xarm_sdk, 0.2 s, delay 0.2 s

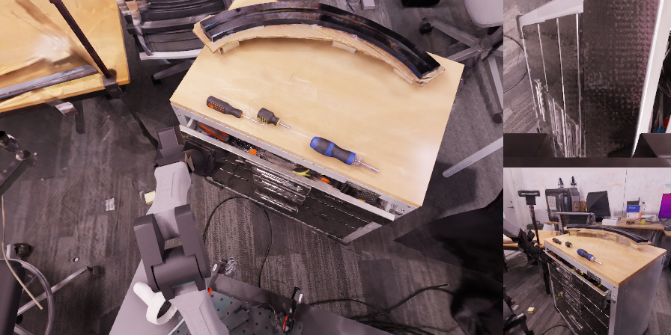R 434 239 -93, 61 -6 -79, 80 3 60, 26. Camera 168 -5 770, 30 17 -94, 44 -90 -2
arm.set_servo_cartesian([433.8, 238.7, -93.3, 142.7, 3.9, 89.3])
arm.set_gripper_position(304)

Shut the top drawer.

arm.set_servo_cartesian([484.2, 253.3, -99.8, 140.0, 1.3, 91.1])
arm.set_gripper_position(311)
